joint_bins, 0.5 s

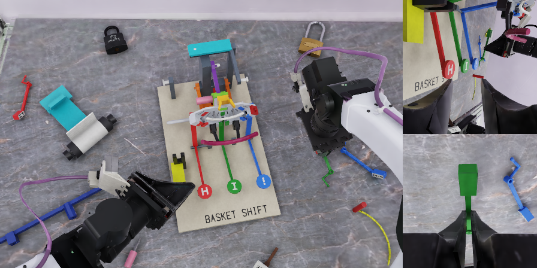R joints 13 107 76 -49 9 -4, 342 -252 65, 20 -11 -97, 27 -95 16, 5. L joints -48 66 15 29 -12 -83, 230 50 128, 76 -54 -37, 18 -37 91, 33. Camera 5 6 868, 42 1 -91, 0 -100 -1

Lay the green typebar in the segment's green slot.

119 67 66 178 89 79 0 123 124 150 104 139 197 94
